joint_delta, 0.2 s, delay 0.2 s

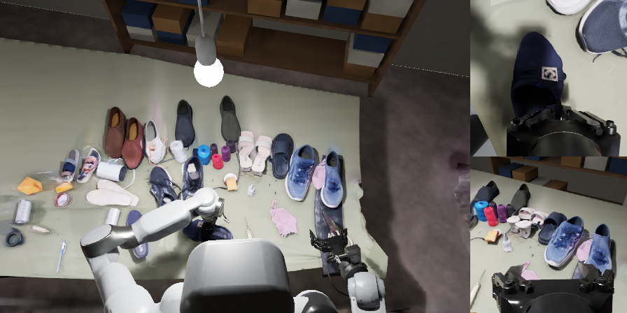R joints -125 66 71 135 31 -26 -24, 300 -339 265, 79 19 -58, 25 -97 2, 88. L joints 13 -59 46 -100 -147 -43 -85, 368 65 90, 0 0 -100, 93 -38 0, 8. Camera 3 -39 1446, 45 0 -89, -5 -100 -2

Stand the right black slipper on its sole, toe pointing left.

L504494502508502501505492
